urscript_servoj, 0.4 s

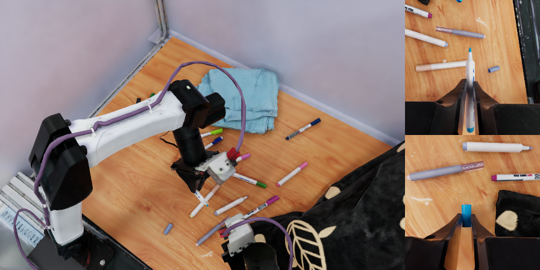R joints 48 80 34 -1 -5 -12, 213 -54 53, 38 57 -73, 87 -49 7, 11. L joints -20 115 97 -86 45 82, 270 104 138, -42 -61 -68, -91 24 35, 11. Camera 148 2 772, 36 24 -90, 54 -84 -1
servoj([0.8393, 1.3968, 0.5997, -0.0176, -0.0838, -0.2054]) # right
rq_move(223) # right
servoj([-0.3509, 2.0060, 1.6854, -1.4940, 0.7849, 1.4335]) # left
rq_move(222) # left

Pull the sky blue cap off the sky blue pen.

servoj([0.8313, 1.5113, 0.5247, 0.1795, -0.1414, -0.1610]) # right
rq_move(255) # right
servoj([-0.3516, 2.0078, 1.6888, -1.4921, 0.8069, 1.4279]) # left
rq_move(255) # left
